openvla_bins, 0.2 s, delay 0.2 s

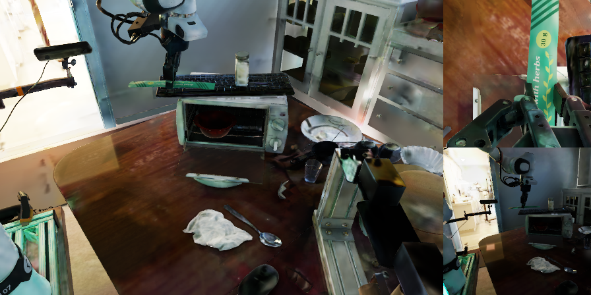R -147 -189 893, -21 70 68, 10 -68 73, 27. Camera 678, 0 -80 -60

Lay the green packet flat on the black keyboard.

132 111 156 130 121 122 1
